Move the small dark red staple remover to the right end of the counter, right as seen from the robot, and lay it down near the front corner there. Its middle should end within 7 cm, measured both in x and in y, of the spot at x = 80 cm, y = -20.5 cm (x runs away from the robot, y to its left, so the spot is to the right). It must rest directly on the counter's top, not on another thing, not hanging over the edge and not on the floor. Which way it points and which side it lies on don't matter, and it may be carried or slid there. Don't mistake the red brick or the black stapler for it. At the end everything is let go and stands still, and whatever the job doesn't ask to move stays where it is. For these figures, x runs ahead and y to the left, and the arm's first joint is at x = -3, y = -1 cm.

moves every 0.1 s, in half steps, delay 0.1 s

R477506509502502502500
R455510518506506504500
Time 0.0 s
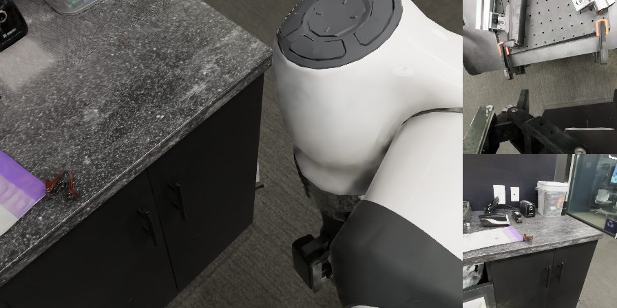C558 R537640306525597500419521445088e611527243

R414520535510512509500
R383528550513516513500
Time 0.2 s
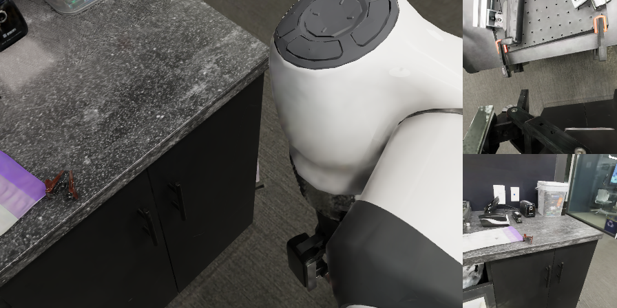C558 R533640307523597501417520447088e609527245

R354538564517520513500
R340544573517522515500
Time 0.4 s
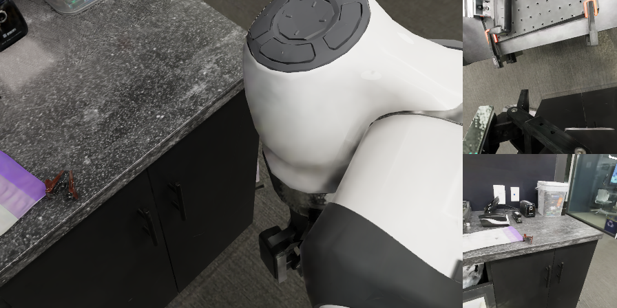C558 R524642311519598505415519451088e604527249

R330550577517524515500
R325552581517524517500
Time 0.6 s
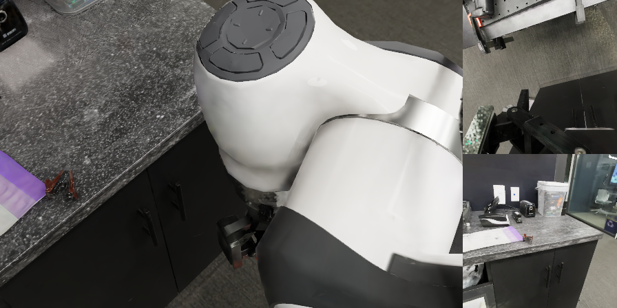C558 R512645315515599509411517457088e597528256

R325554583517524517500
R323554580517526517500
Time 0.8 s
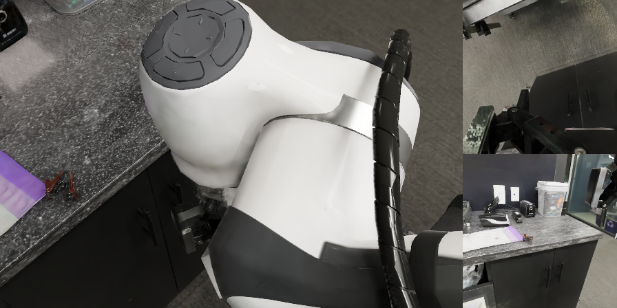C558 R500648321511599513409515463088e589530263

R323556578517526517500
R320556576517526517500
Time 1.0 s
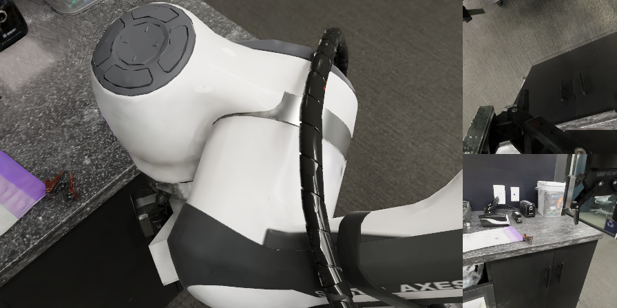C558 R489652326507598517406513469088e582534271

R318558574519524519500
R319560578519524519500
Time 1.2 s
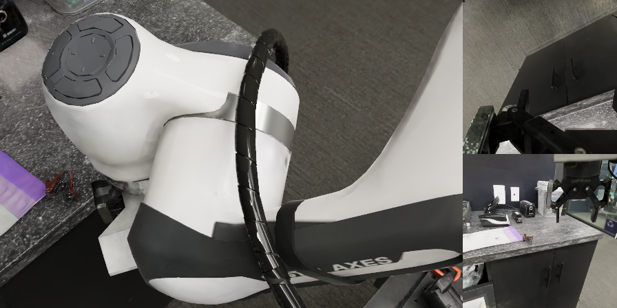C558 R476655331504598521404509475088e574539277

R321564580519524519500
R321566580521526519500
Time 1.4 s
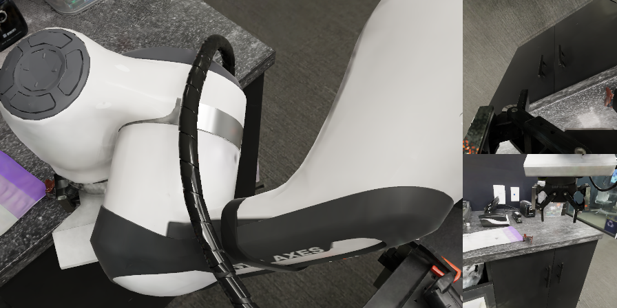C558 R465659336501597526402506481088e566545281

R334564577519524517500
R344562572519522517500
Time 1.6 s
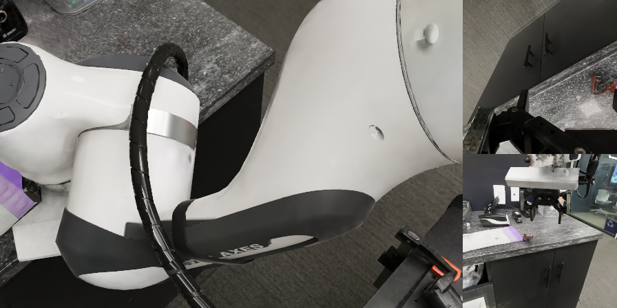C558 R453664340498595530401502487088e558553284

R368552563517518513500
R391544556515514511500
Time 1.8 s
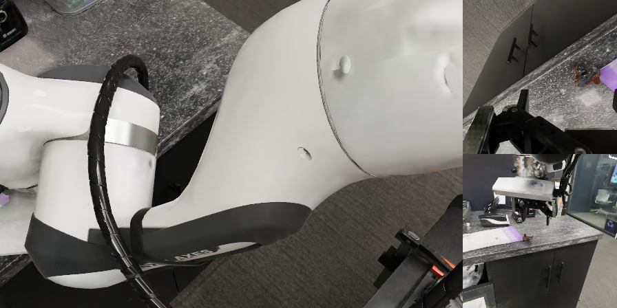C558 R443668344496594533400498491088e552561286

R419532546512512507500
R442522537510510505500
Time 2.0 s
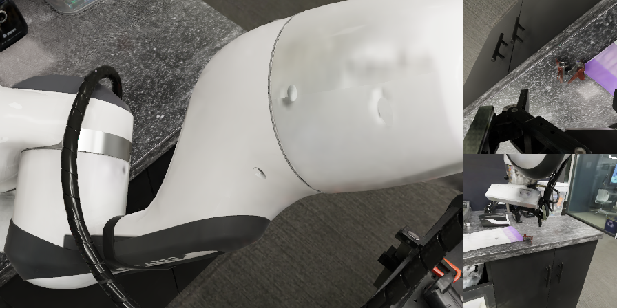C558 R437671347494593536400496493088e547567287

R464510528508508502500
R481504519506506498500
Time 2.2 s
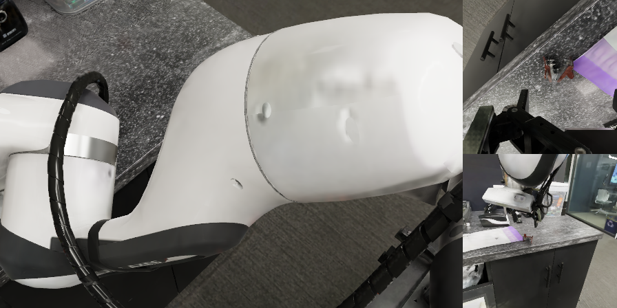C558 R433672348492593537400494495088e545571287

R493500514504504496500
R499498510504504496500
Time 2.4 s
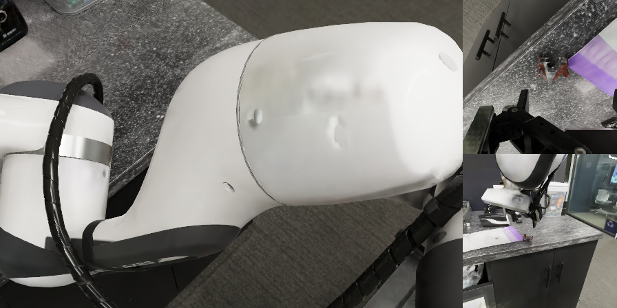C558 R432672349492593537400493495088e544572287

R502500508504504496500
R504502508504504496500
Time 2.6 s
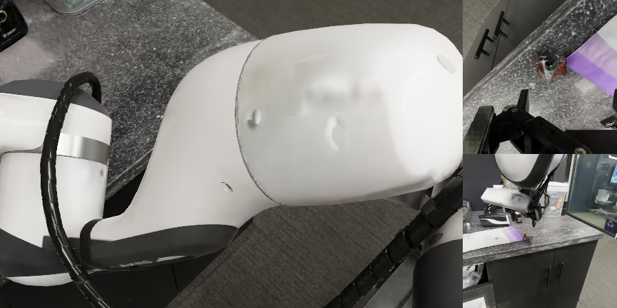C558 R432672349492592537400494495088e544572287

R502502506
R502502504
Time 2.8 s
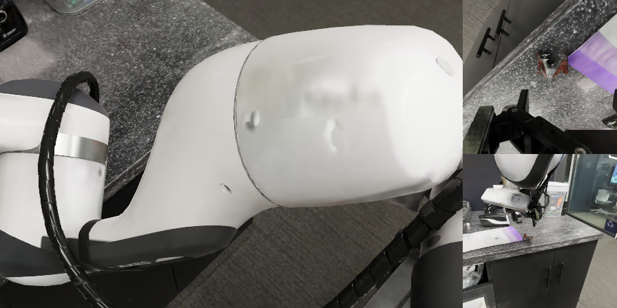C558 R432672350493592538400495496088e544573287

hold
hold
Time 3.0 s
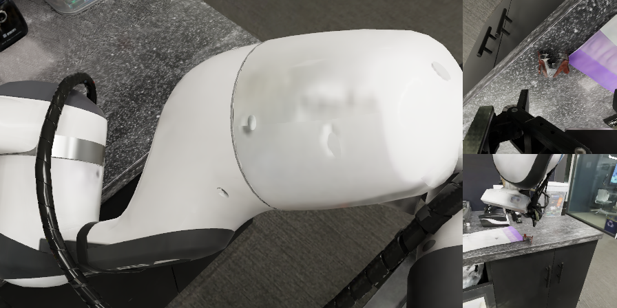C558 R432672350494592539400495497088e543573287

hold
hold
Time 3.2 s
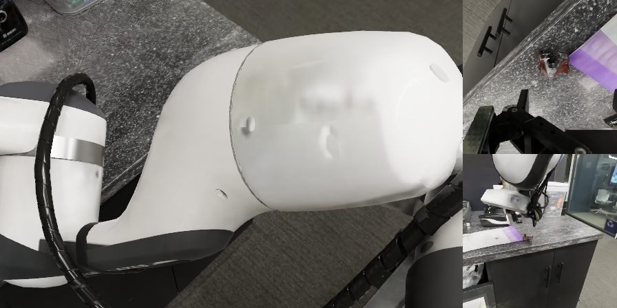C558 R432672350494592539400495497088e543574287

R504516506
R505532512
R507562522
R504588528
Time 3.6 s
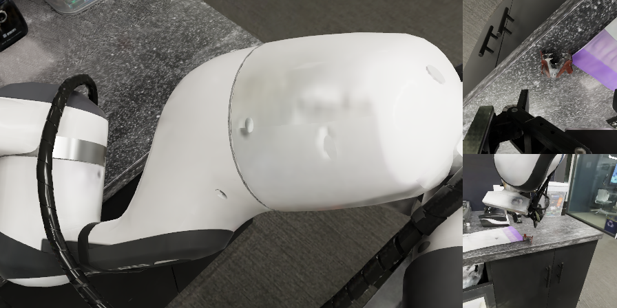C558 R434675351496592539400497497088e543575287

R499594526
R493592522
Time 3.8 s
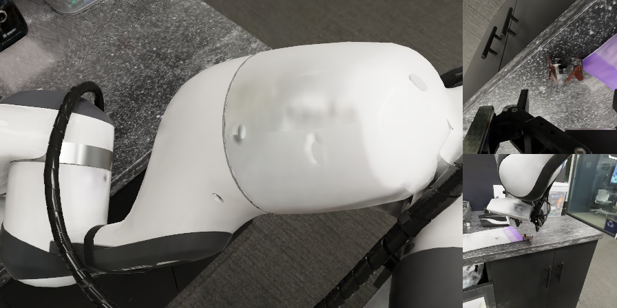C558 R435682353497592539400498498088e542578288

R487570515500498506500
R485550509500500508500
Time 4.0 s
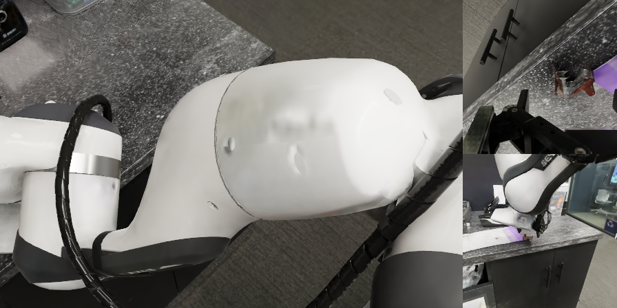C558 R436689354498592539400498498088e541582289

R482530507500498508500
R484518505500498508500
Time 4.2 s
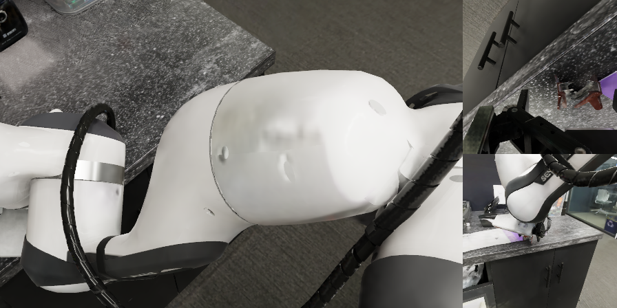C558 R436692355498592539400498498088e540584290

R484510503500498506500
R486506501500498506500
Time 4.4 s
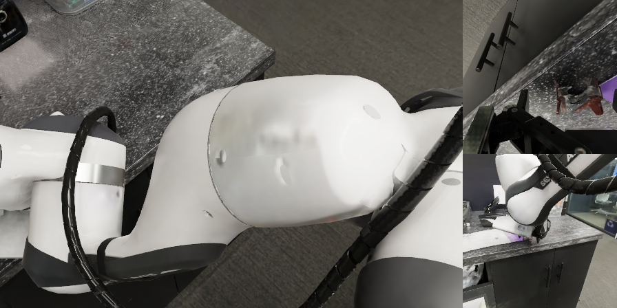C558 R435693355498592539400498499088e540585290

R488504501500498506500
R490504501500498506500
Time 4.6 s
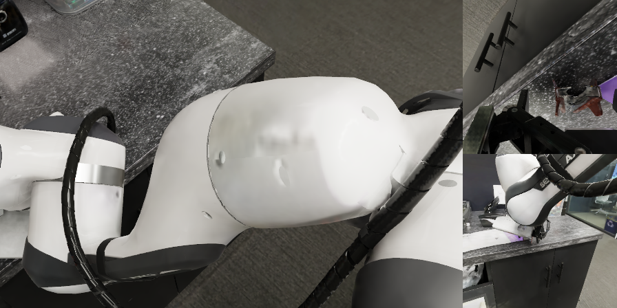C558 R435693355497592539400498499088e539586290

R490502501500498506500
R490502499500498506500
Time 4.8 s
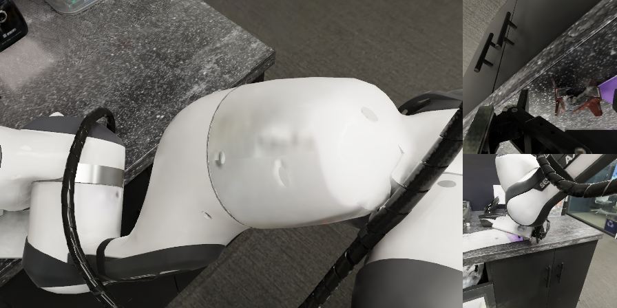C558 R435693355497592539400497498088e539586290

R492502500
R496504500
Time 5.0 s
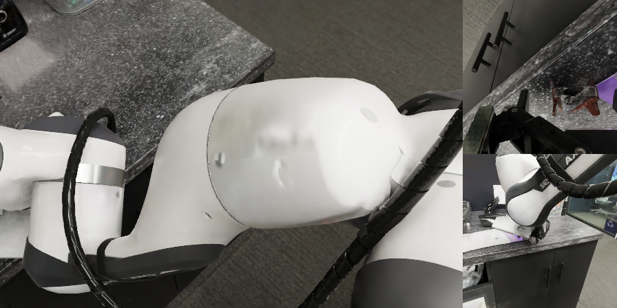C558 R434693355496592539400496498088e539586290

hold
hold
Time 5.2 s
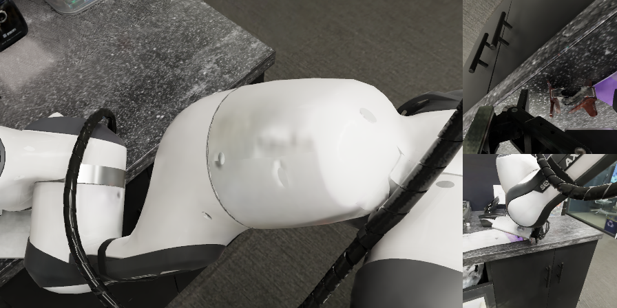C558 R434694355495592539400495498088e539586290

hold
hold
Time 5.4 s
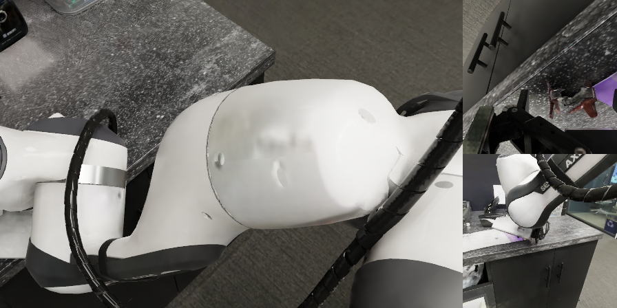C558 R434694355494592539400495498088e539586290

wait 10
R500496498
R500496498
R500496498
R500496498
R500496498
hold
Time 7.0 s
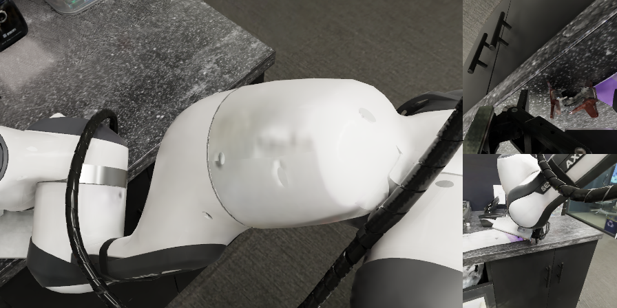C558 R434694356494592539400495498088e539586290

hold
hold
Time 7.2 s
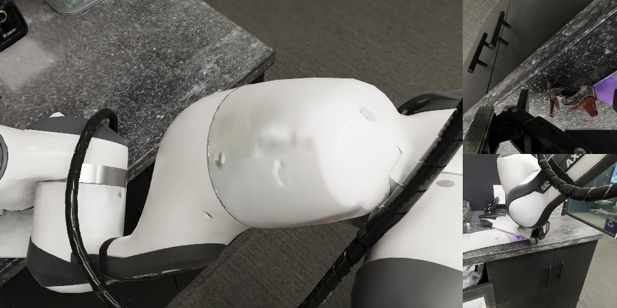C558 R434694356494592539400495498088e540586290

hold
hold
R500500498498500500460
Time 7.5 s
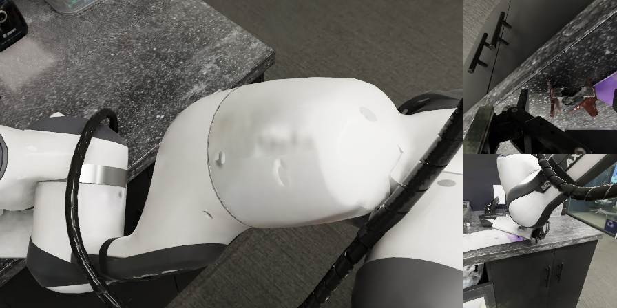C558 R434694355494592539400495498088e540586290

R502500500500500500460
R502500500500500500460
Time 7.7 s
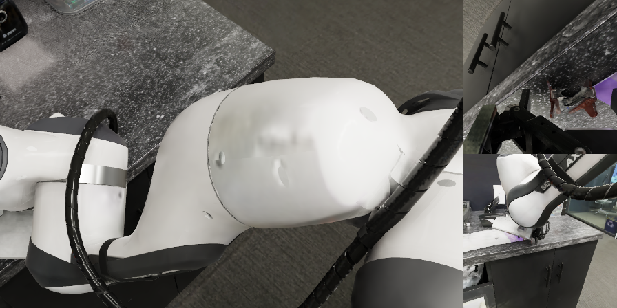C558 R434694355494592539400495498075e540586290

R502500500500500500460
R500500500500500500460
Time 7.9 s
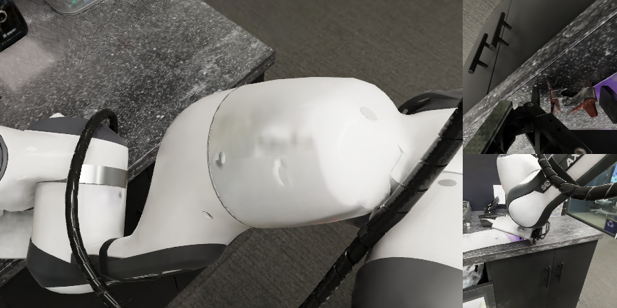C558 R434694355494592539400495498057e540586290

R500498502500500500460
R500498502500500500460
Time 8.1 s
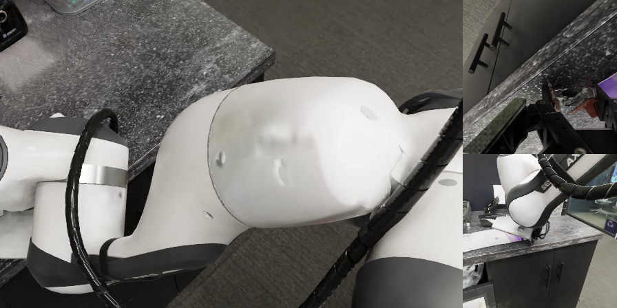C558 R434693355494592539400495498038e540586290

R500500500500500500463
R500502500500500500472
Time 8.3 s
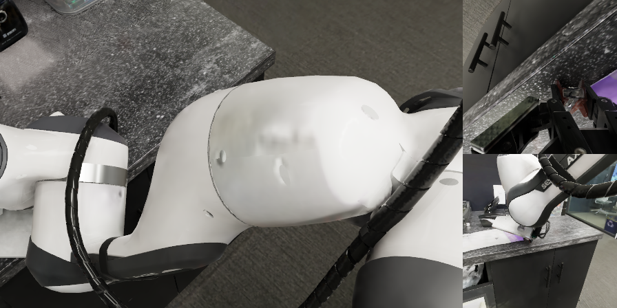C558 R434693355494592539400495498025e540586290

R500502498500500500476
R502488500500500500476
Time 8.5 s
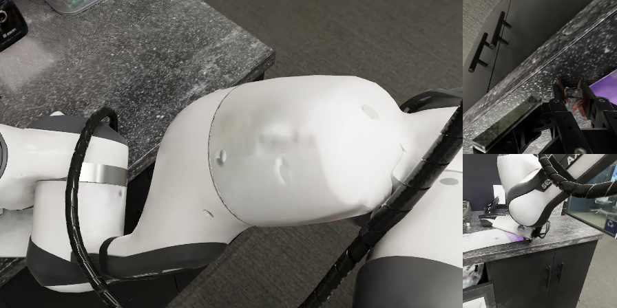C558 R434693355494592539400495498025e540585290

R502474500500500500476
R509454511
R519438521
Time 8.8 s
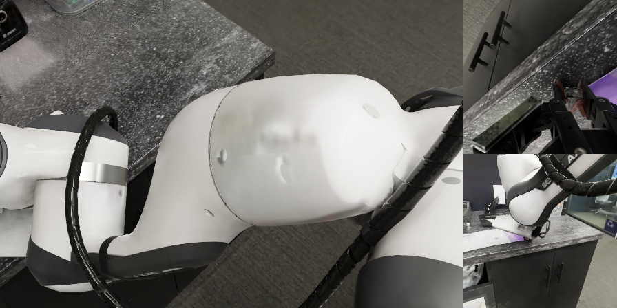C558 R434691356494592540400494498025e540584290

R525444527
R531456528
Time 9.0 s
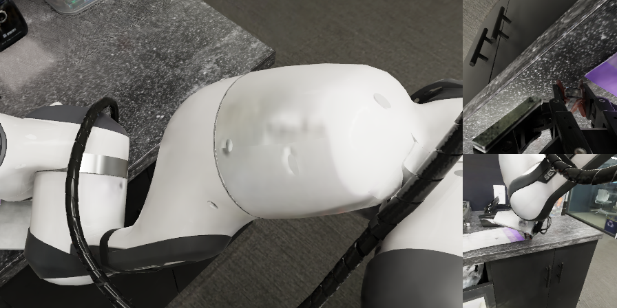C558 R435687358493591540400494498025e541582291

R525476515
R516490505
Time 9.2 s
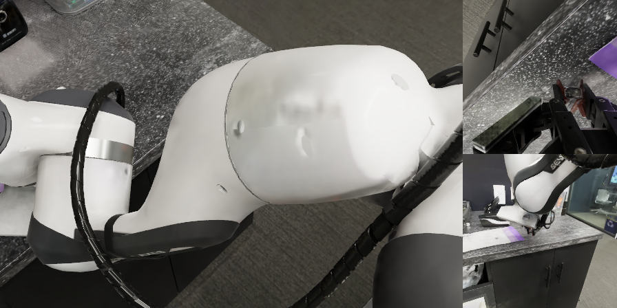C558 R437684361494591540400494499025e543579291

R506496496
R500498492
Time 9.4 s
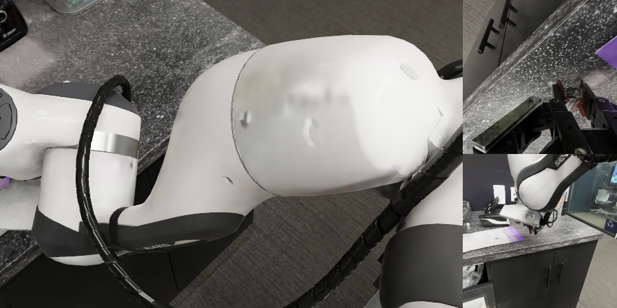C558 R438684361494591540400494499025e543579292

R498496494
R498494498
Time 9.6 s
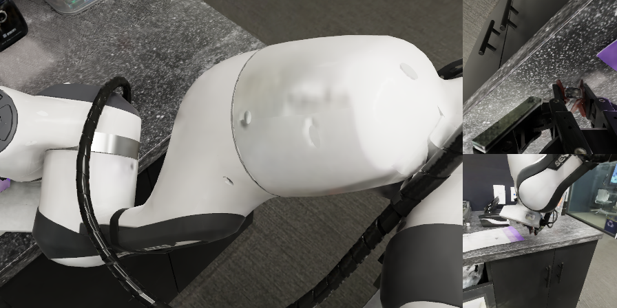C558 R438685360494592540400494499025e543579292

R498494500
R498496500
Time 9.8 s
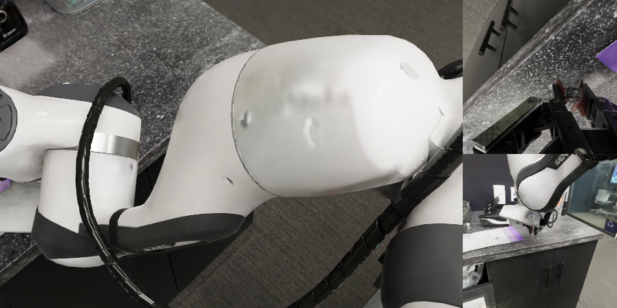C558 R438684360494592539400494498025e543578291

hold
hold
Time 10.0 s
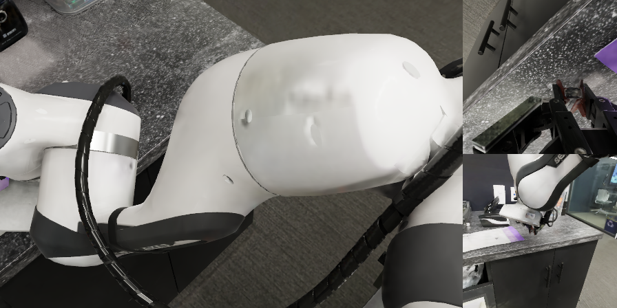C558 R438684360494592539400494498025e543578291

hold
hold
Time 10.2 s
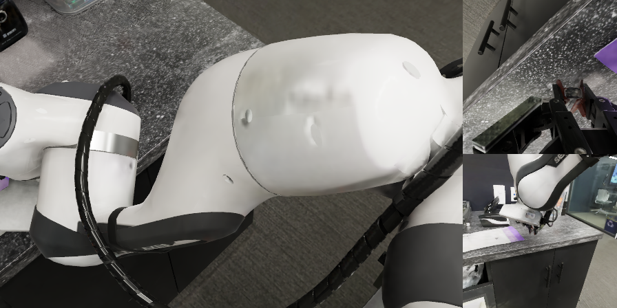C558 R438684360494592539400495497025e544578292

R515500519
R530500538
R560498573
R583496603
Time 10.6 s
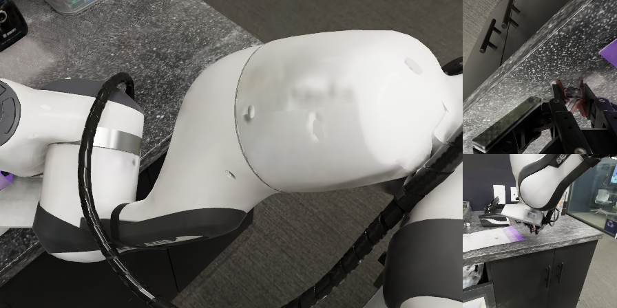C558 R441684364495592539400496498025e545578293

R596494619
R600494622
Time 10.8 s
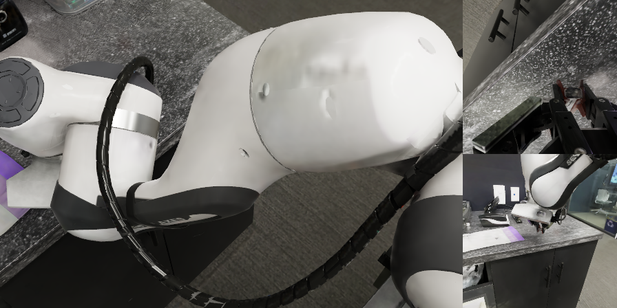C558 R448684373496592539400496498025e548577296

R598496618
R594498611
